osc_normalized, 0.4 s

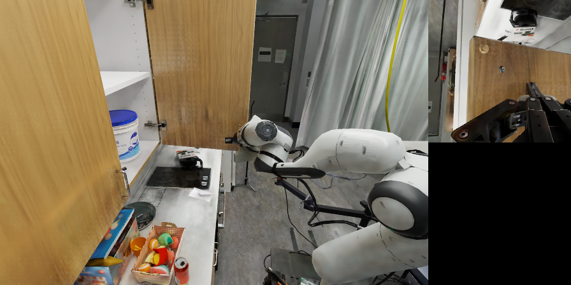R 428 -404 564, 39 -77 -50, 89 45 1, 0. Camera 328 521 1000, 19 -88 -43, -98 -21 0

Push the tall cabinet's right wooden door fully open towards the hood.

[-0.124, 0.256, 0.391, 0.003, -0.001, -0.008, -0.22]
